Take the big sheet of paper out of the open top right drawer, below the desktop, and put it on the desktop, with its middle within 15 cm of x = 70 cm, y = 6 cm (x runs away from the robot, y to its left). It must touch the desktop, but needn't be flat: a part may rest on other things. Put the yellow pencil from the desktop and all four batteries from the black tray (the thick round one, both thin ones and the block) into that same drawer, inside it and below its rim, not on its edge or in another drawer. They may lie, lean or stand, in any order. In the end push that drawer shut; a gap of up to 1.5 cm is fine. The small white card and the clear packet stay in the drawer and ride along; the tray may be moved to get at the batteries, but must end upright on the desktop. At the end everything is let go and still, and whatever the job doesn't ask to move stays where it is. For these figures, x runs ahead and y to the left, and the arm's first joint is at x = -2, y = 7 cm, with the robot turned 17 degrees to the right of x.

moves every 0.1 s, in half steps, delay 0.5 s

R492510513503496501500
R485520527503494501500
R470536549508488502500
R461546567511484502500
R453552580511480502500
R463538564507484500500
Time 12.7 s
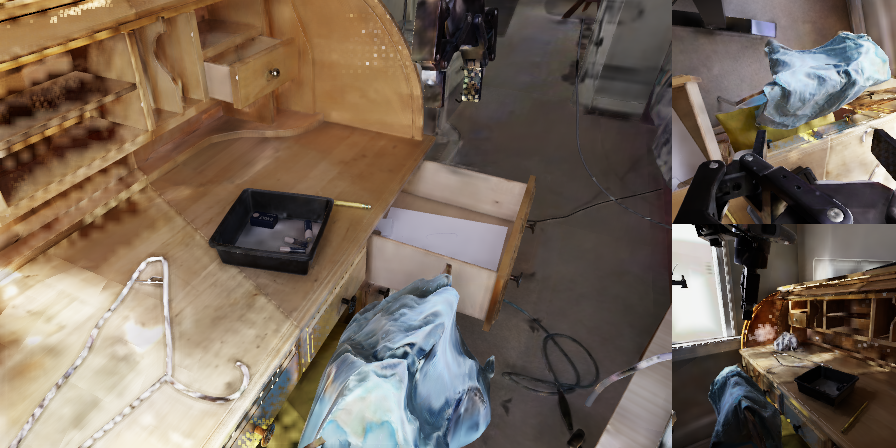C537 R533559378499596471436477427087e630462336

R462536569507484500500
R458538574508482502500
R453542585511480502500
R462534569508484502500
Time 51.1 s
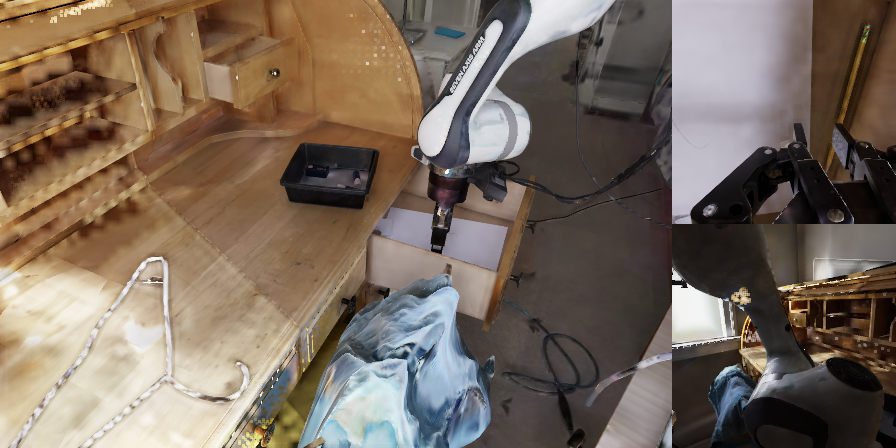C537 R550659434494599485473483405030e593500392

R481514515
R485514513
R490512510
R494508506
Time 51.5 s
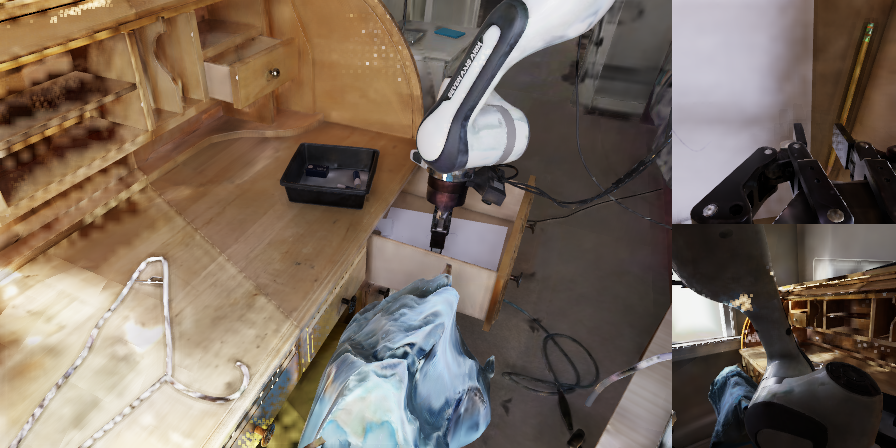C537 R550660433494599484473483405030e593501393

R501504504
hold
R506496501
R504496499
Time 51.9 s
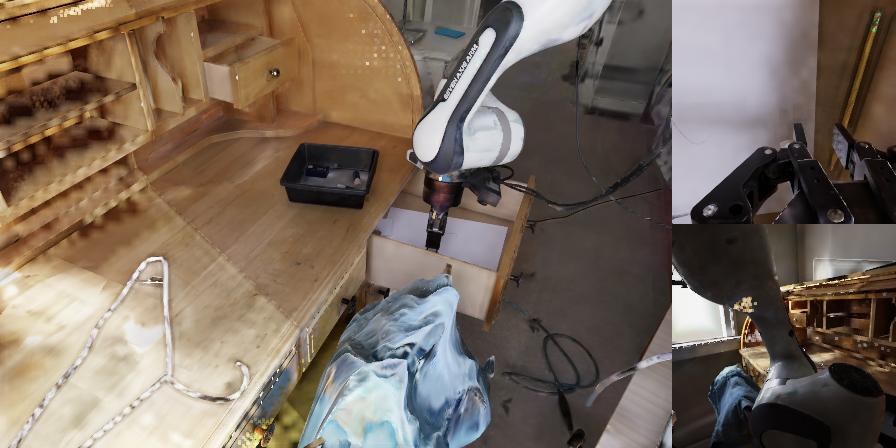C537 R548662435493599485473484405030e592502393

R503496498
R502496499
R501496497
R501496497
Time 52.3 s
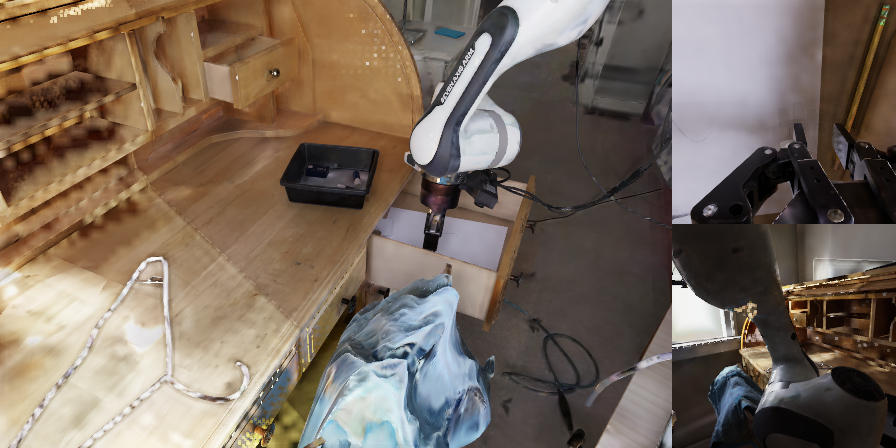C537 R547663435493599485473484405030e591504394

R501496497
R502496499
R503496498
R503496498
R502494499
R502494499
R502500496
R501504494
R502514492
R499520491
R497524492
R496530493
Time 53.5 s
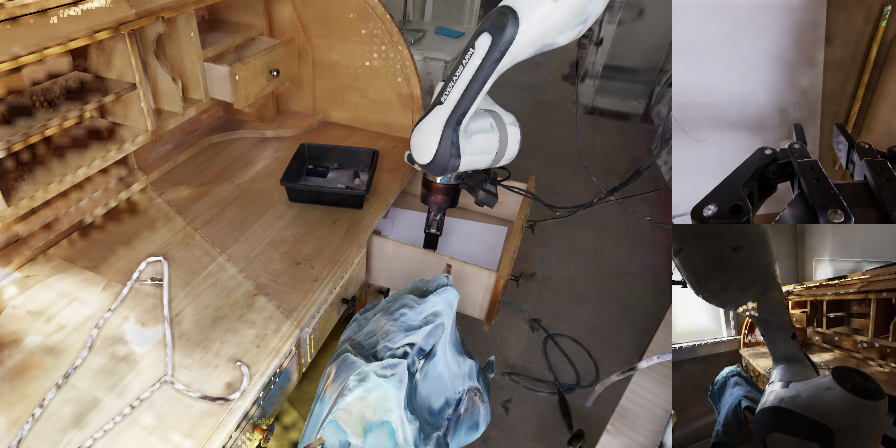C537 R547663436493599486473484405030e591504394

R497534495
R495536496
R495536496
R493530500
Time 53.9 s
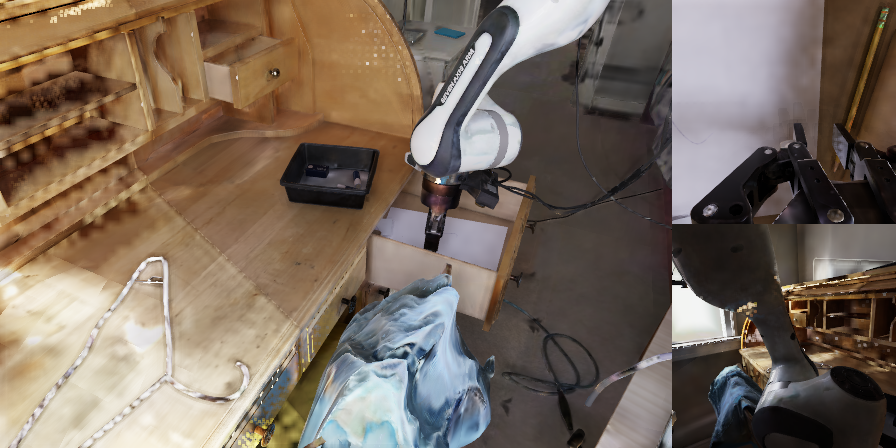C537 R547663435493599485473484405030e591504394

R491524501
R491520504
R489518505
R489516505
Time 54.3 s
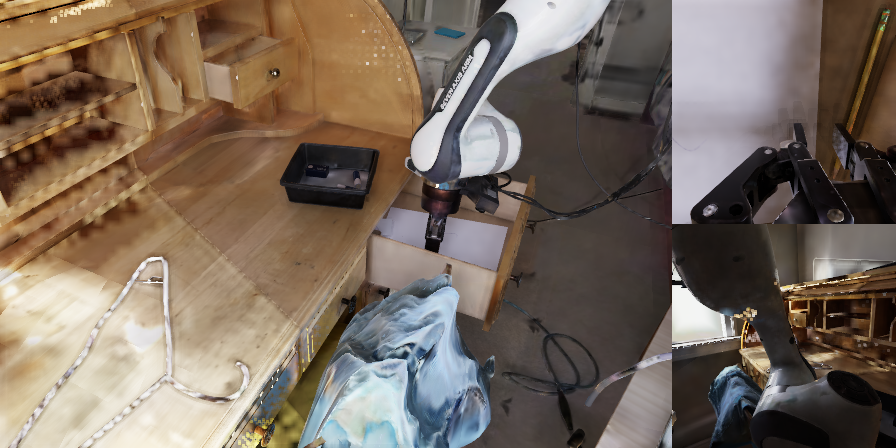C537 R548665434494599485474484405030e591505394

R489516505
R491516504
R492514503
R494508502
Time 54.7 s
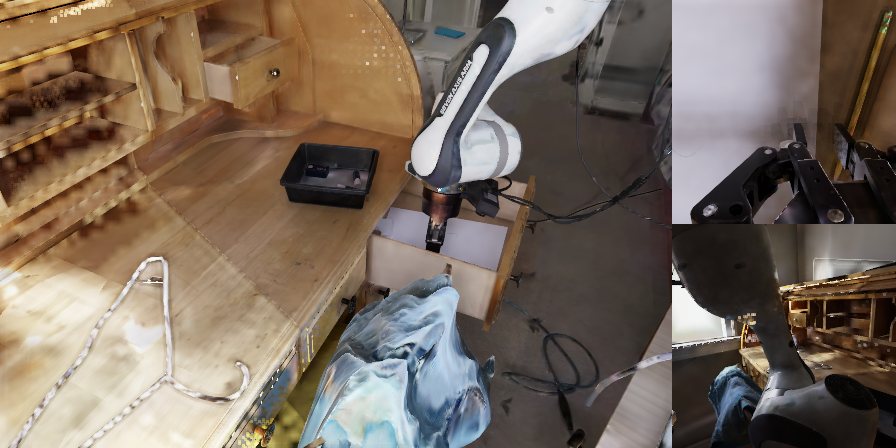C537 R548667433494599485474484405030e590506394

R496502501
hold
R500496500
R502496499
R503496498
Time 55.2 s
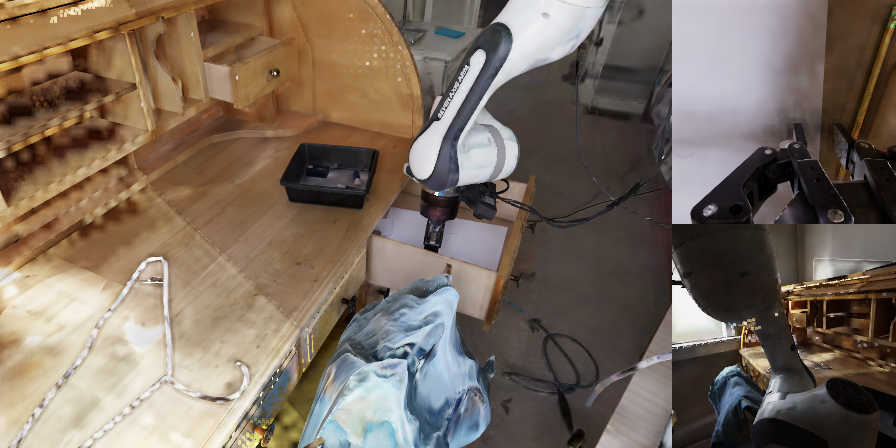C537 R547669434494599486474484405030e590507395

R503496498
R503496498
R503496498
R503496498
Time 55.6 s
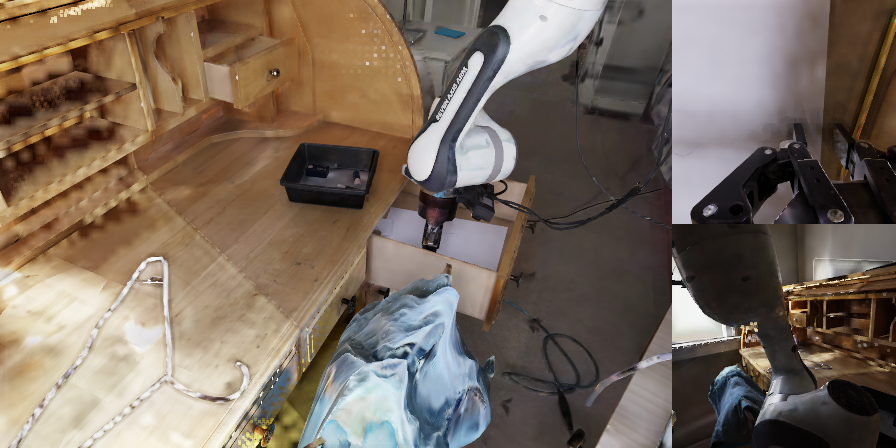C537 R546669434493599486474484405030e589508395

R503496498
R503496498500500500470
R503496498500500500470
R503496498500500500474
R502496496500500500484
R501496497500500500492
R502496499500500500492
R502496499500500500492
hold
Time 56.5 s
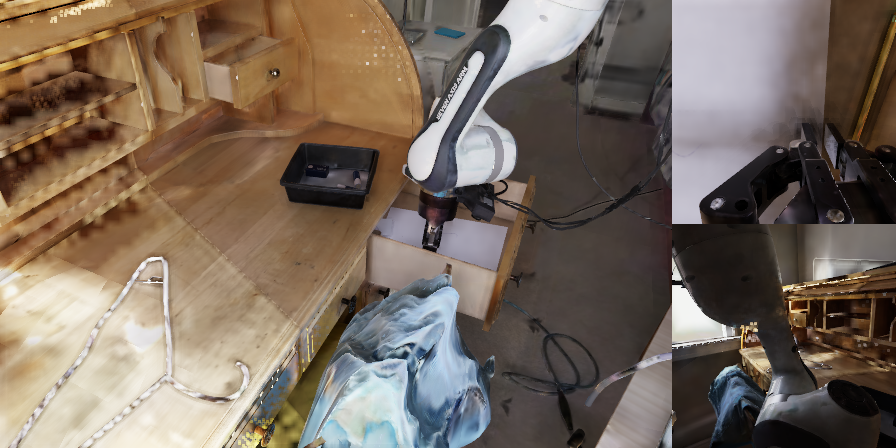C537 R546669434493599486473484405012e590508395

hold
hold
hold
hold
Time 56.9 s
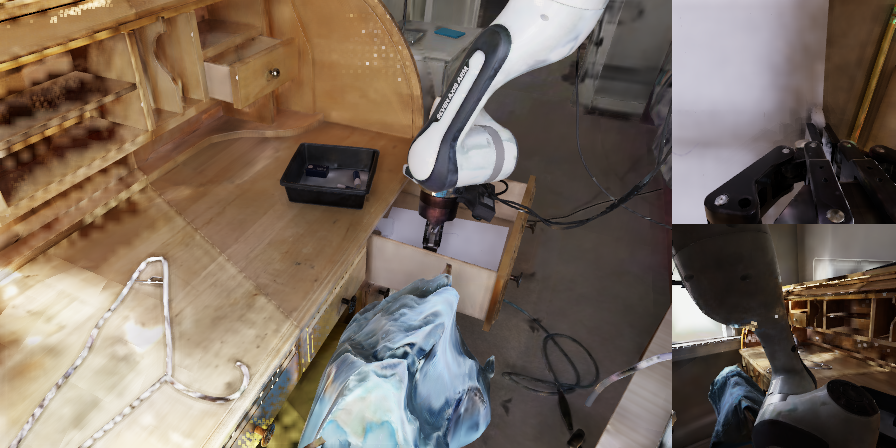C537 R547669434493599486473484405008e590508395

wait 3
R499490503501500497492
R501478502498498494492
R504450502493498486492
R508426502490496478492
R513402508485490467492
R515388512481486462492
R522384514479482459492
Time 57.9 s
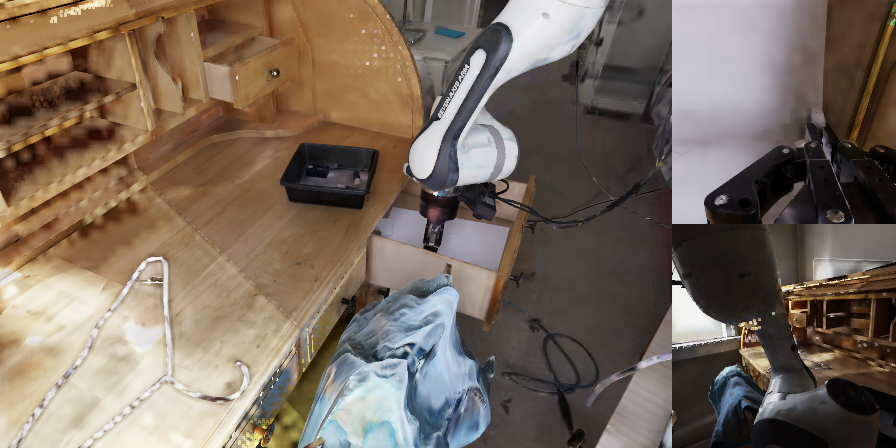C537 R547668434493599486473484405008e590507395

R531386518478480457492
R542392520478476460492
R548396521480474463492
R546398525483474471492
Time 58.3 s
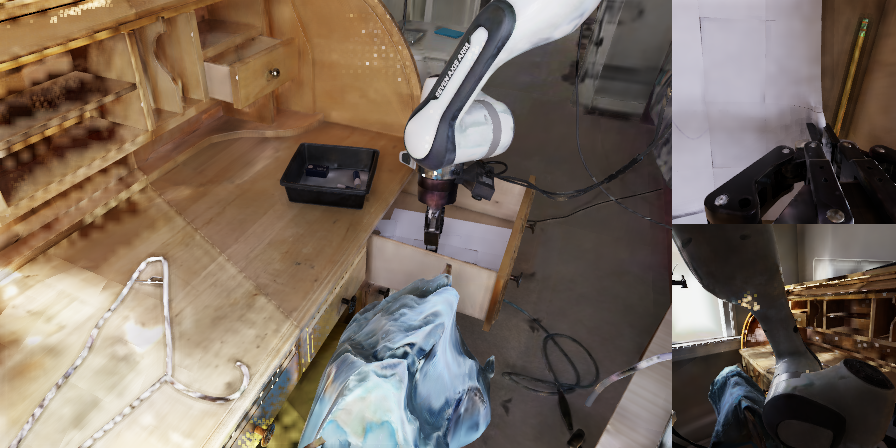C537 R548658433502598479474480406008e590502391

R541396525485476478492
R535392527487476487492
R532388526489478491492
R528378524498486501492
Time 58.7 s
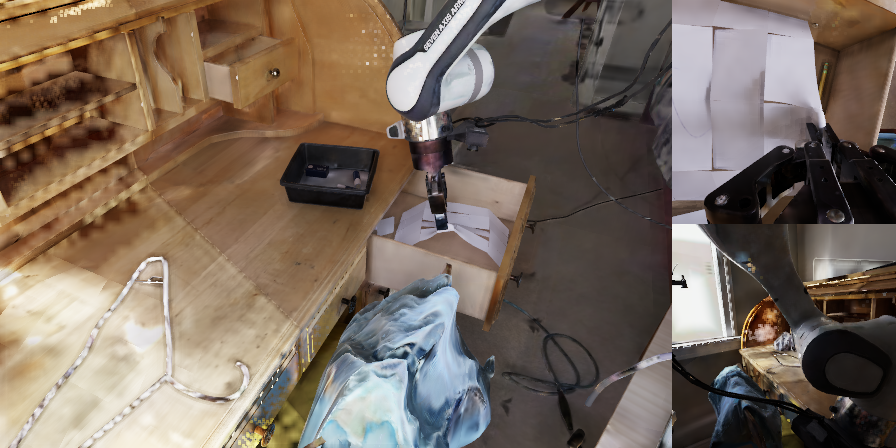C537 R552640434522592468479473406008e589496386

R527370523507494510492
R528360513515504519492
R533352499518510524492
R530348484521516531492
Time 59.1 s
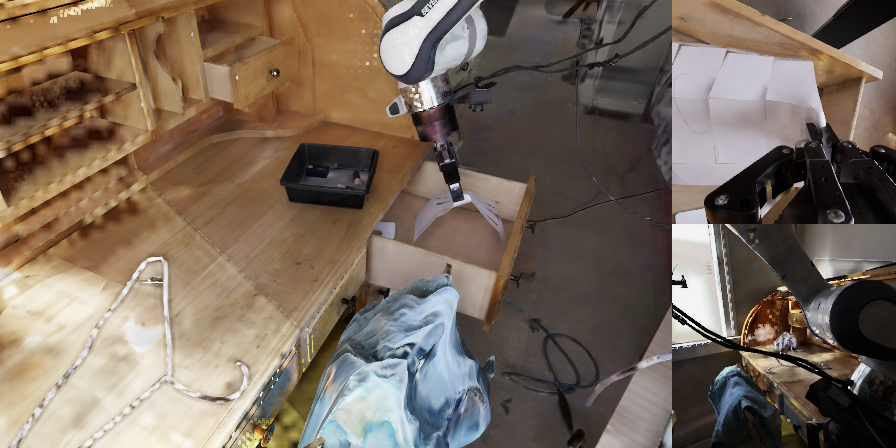C537 R558625436534587464485467407008e591493384

R525346476522520536492
R516346470524522539492
R508348468524524539492
R496364473524524542492
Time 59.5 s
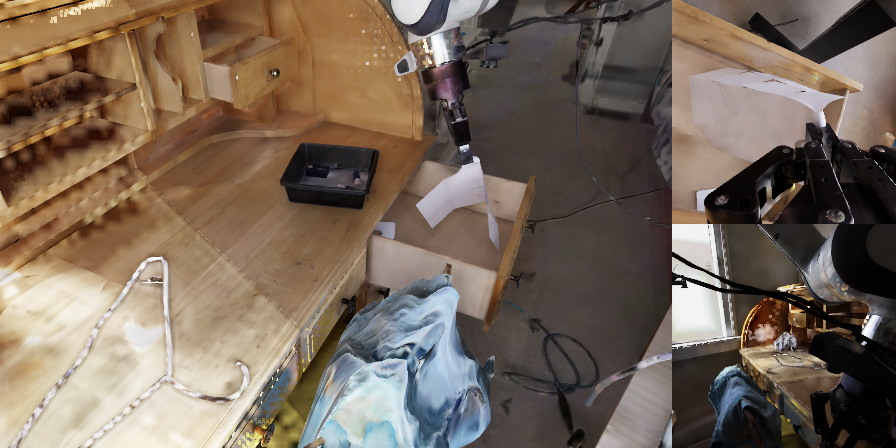C537 R560607441530590468486471405008e598483378

R487382477522524543492
R482394483523524545492
R477402491521524546492
R484432494514518532492
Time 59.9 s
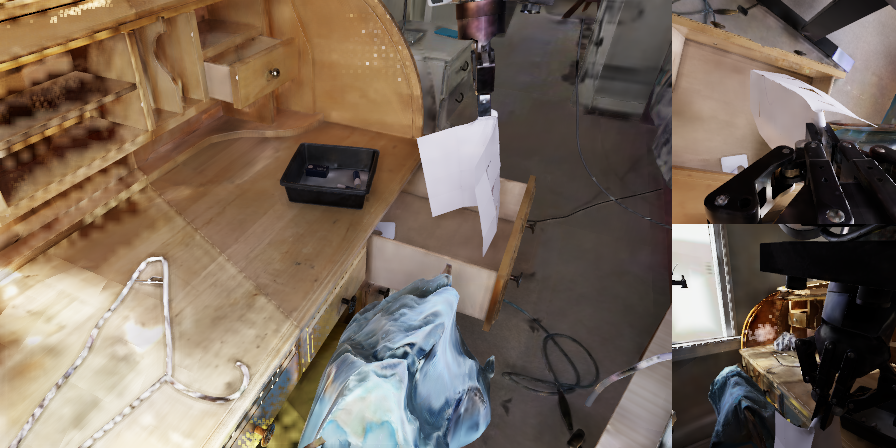C537 R563584440512597477481479404008e612470363

R491462494508510519492
R494486499504506509492
R492500503501504504492
R492502506
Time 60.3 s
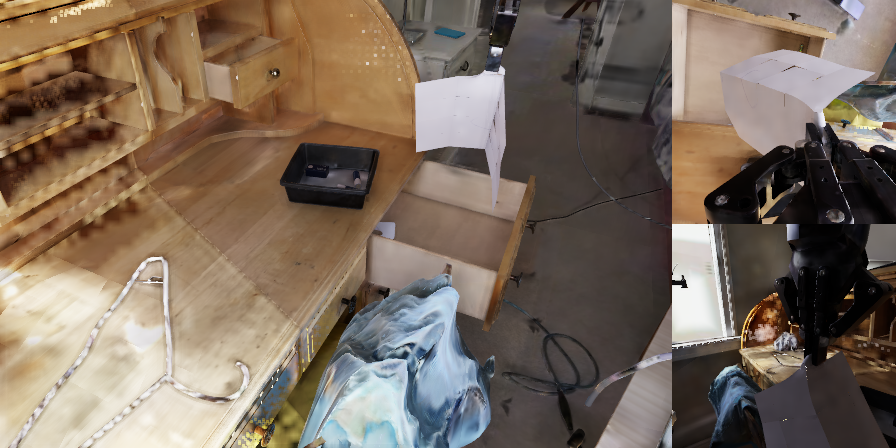C537 R561565438488599488473486405008e625463347

R491500508
R491498508
R493500507
R494500506
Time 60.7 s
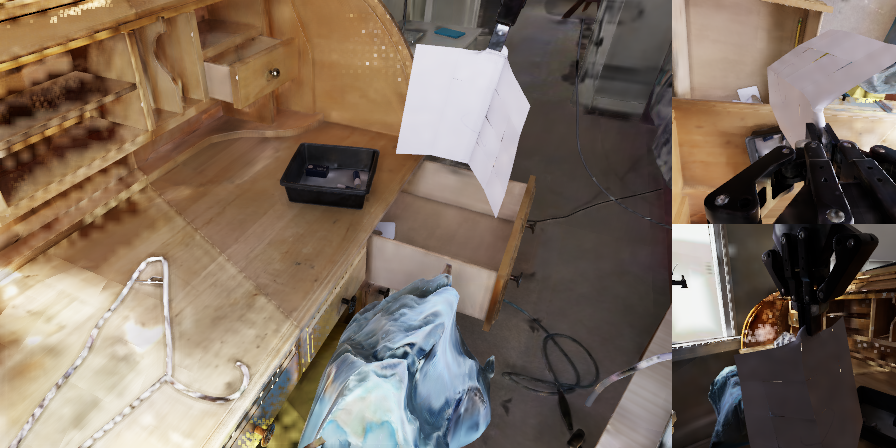C537 R561558436478597494470488405008e631462340

R496500505
R495500503
R495498503
R495498503
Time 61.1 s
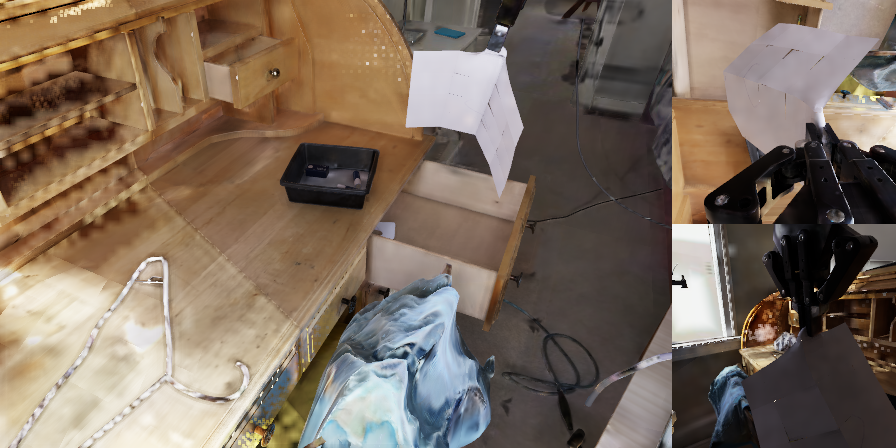C537 R560558437477597494469487406008e631462340

R497498502
hold
hold
hold
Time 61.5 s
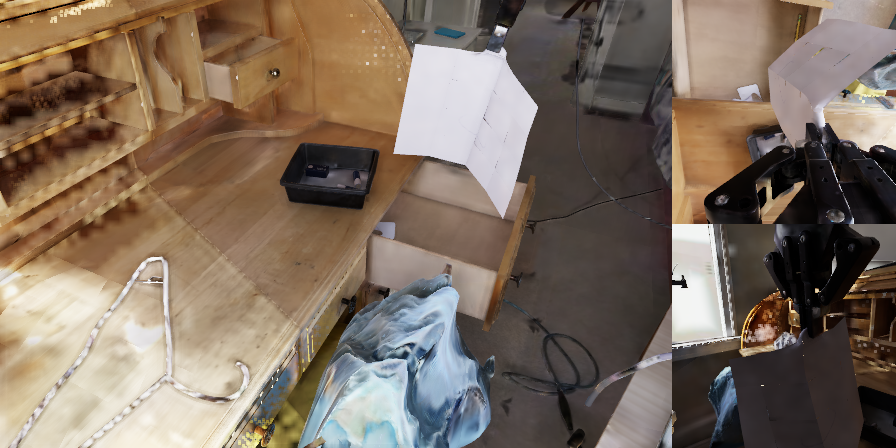C537 R560559437477597494469487406008e631462340

hold
hold
hold
hold
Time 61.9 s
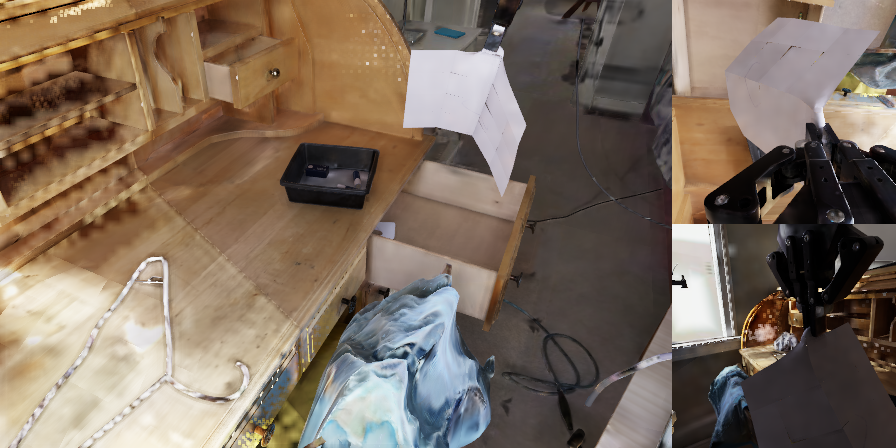C537 R559558438477597494469487406008e631462341

hold
hold
hold
hold
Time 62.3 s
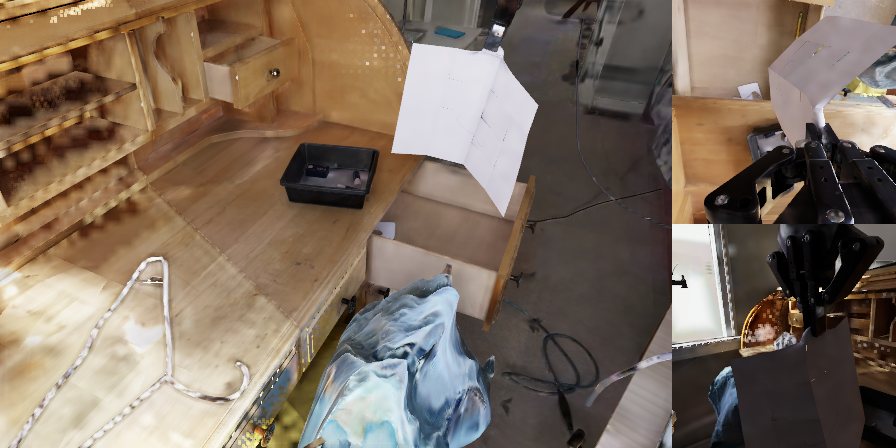C537 R559558438477597494469487406008e631462341

hold
hold
hold
hold
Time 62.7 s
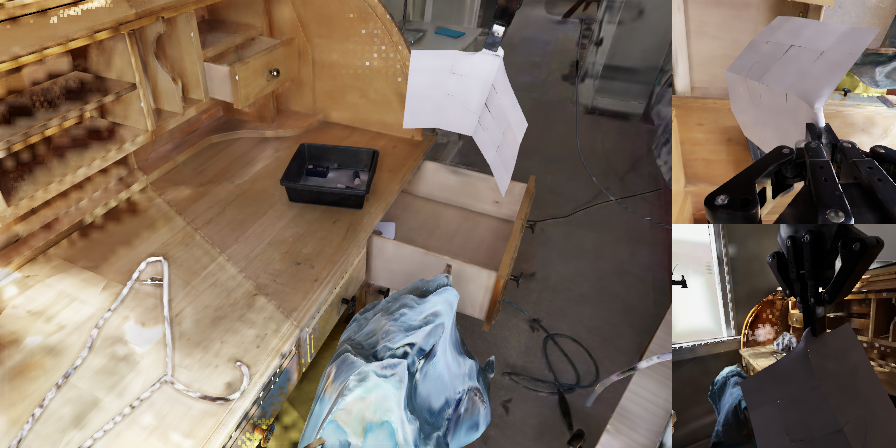C537 R559558438477597494469487406008e631462341

hold
hold
hold
hold
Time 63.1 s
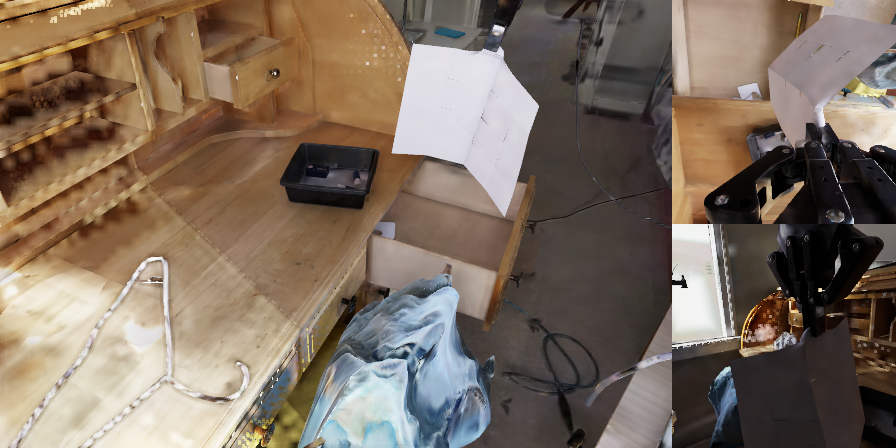C537 R559558438477597494469487406008e631462341

hold
hold
hold
hold
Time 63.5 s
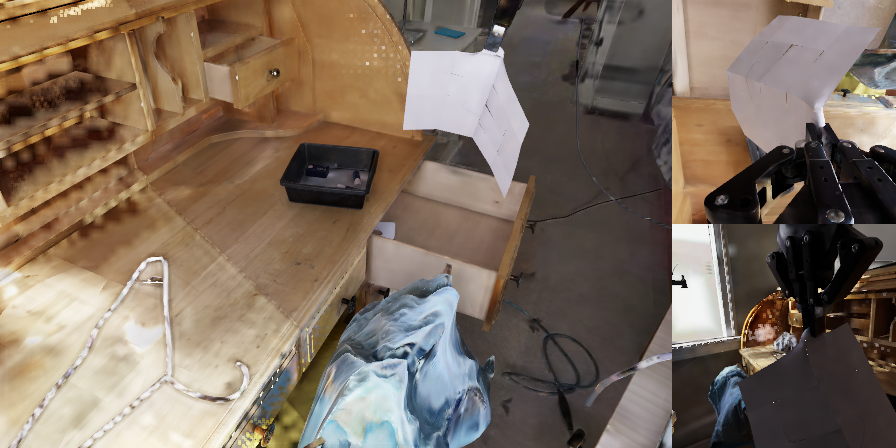C537 R559558437477597494469487406008e631462341

hold
hold
hold
hold
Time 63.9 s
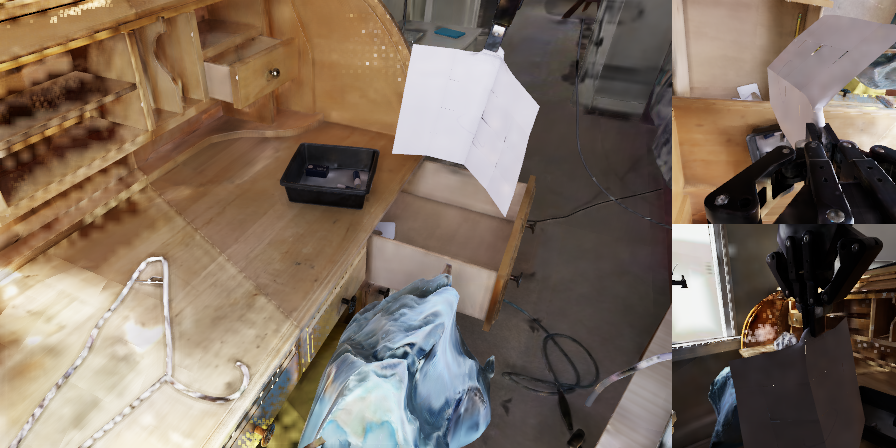C537 R559558437477597494469487406008e631462341

hold
hold
hold
hold
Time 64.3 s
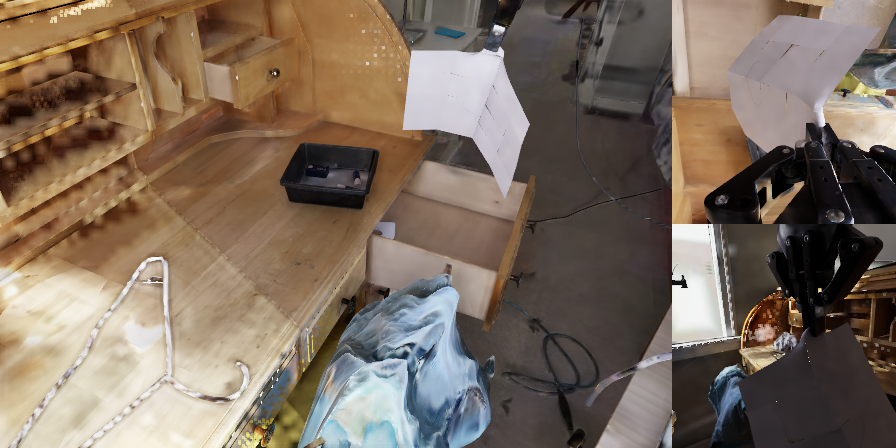C537 R559558437477597494469487406008e631462341

hold
hold
R494500499498504497492
R487500499496510493492
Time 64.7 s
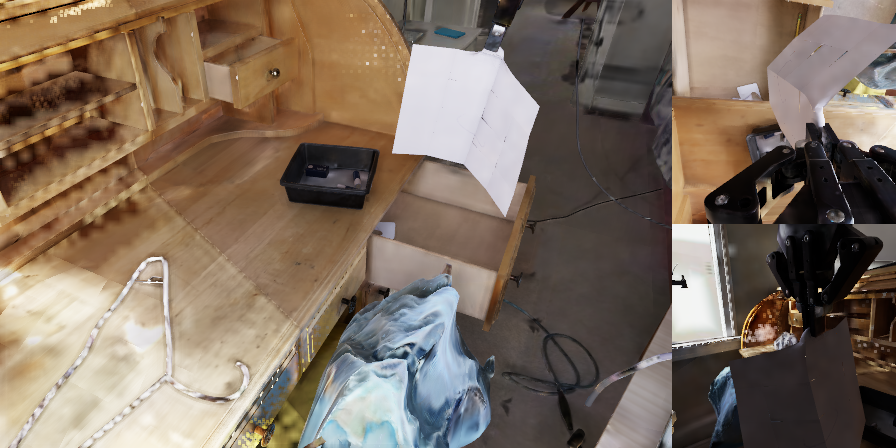C537 R559558437477597494469487406008e631462341

R470498499492520484492
R456498499489528476492
R439502503486534468492
R429506509484536465492
R415512517487534470492
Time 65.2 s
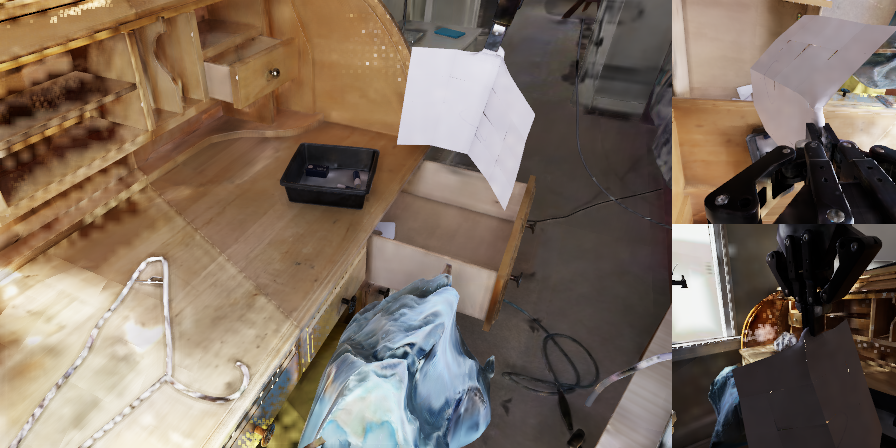C537 R559558437477597494468486406008e630462341

R404514522492530477492
R409516523493524483492
R408514521497520488492
R408514521499516491492
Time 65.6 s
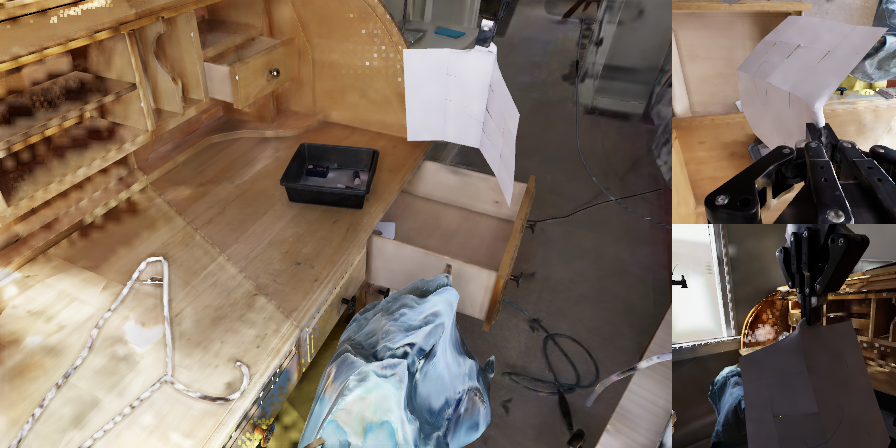C537 R554556434485598490453484413008e627462343

R403512520500514493492
R422512517501510494492
R419514516501510494492
R415514517501510494492
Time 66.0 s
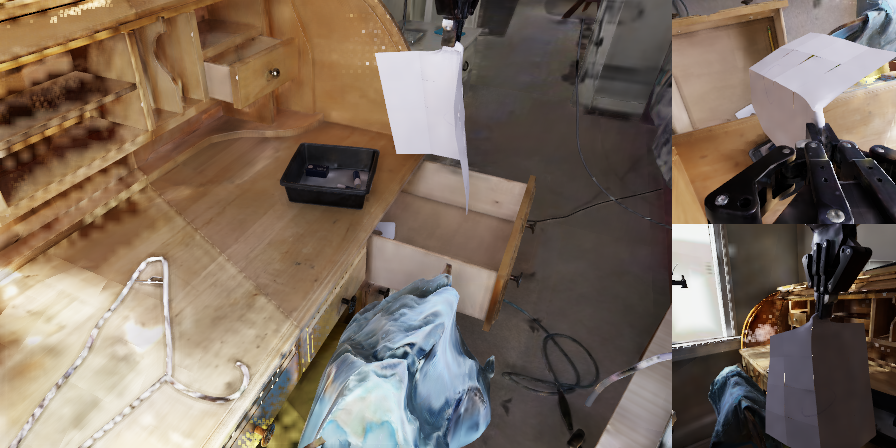C537 R541556434493599486438485423008e619464351

R406514518501512494492
R420514518501510494492
R416518516501510494492
R412520516501510494492
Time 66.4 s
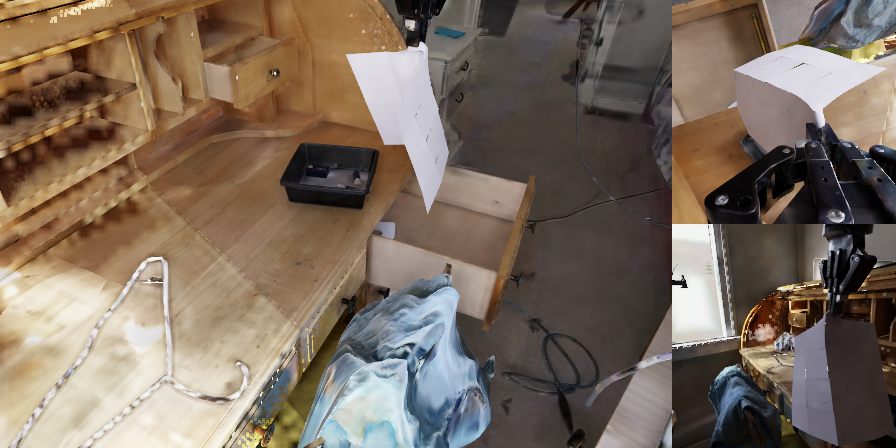C537 R528556435493599486432485428008e612467357

R404520515502512496492
R420520513502510496492
R419528509502508496492
R416534504503506498492
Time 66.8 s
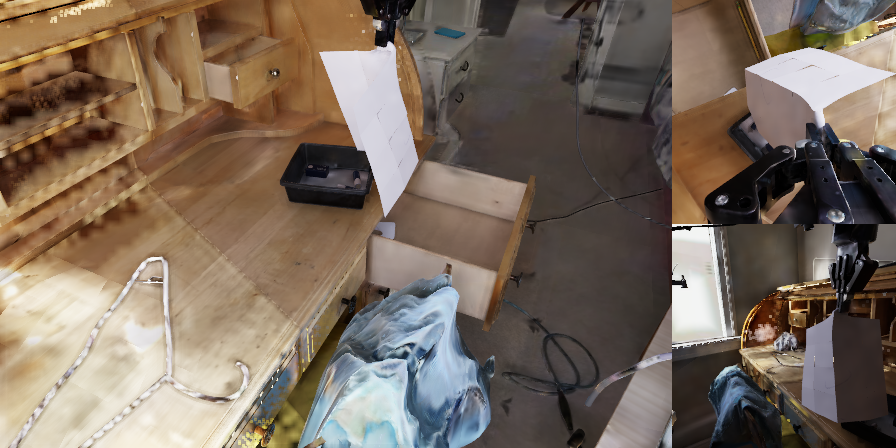C537 R517556435493599487428486432008e606470361

R408540500504506499492
R423536501504504499492
R423546497506502501492
R421554493506502506492
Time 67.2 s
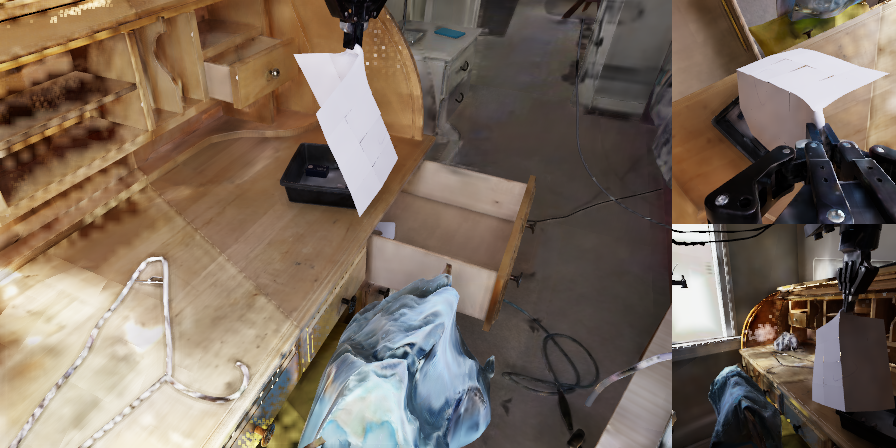C537 R505557435492599488424486437008e599475365

R416564487507502507492
R430556489507500507492
R434560482506498506492
R437562475506496506492
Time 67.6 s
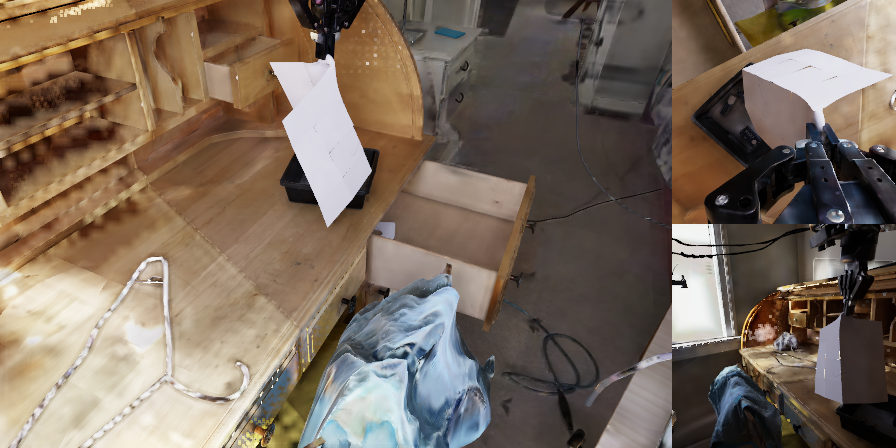C537 R494560433492599488422486439008e593479367

R436566466506496506492
R450556476506496506492
R456560467507494503492
R462564458506492501492
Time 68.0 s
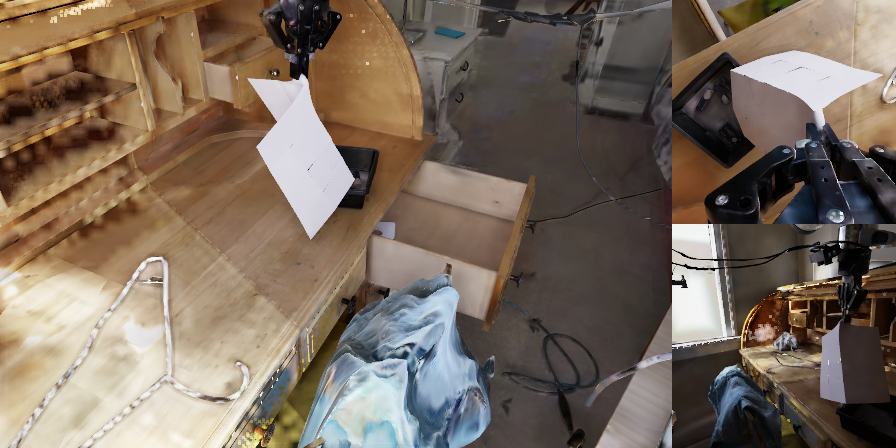C537 R485567429489599490422485439008e589482368

R462568451506488501492
R461574442504488502492
R461576439504486502492
R464576440503486501492
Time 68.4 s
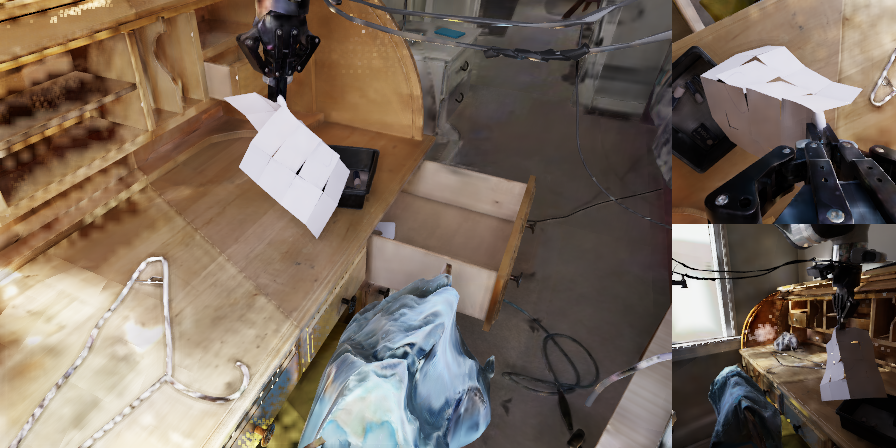C537 R476573423487599490424484437008e585485367

R465578441504486499492
R464580443504484502492
R465580444504484502492
R466584446504482502492
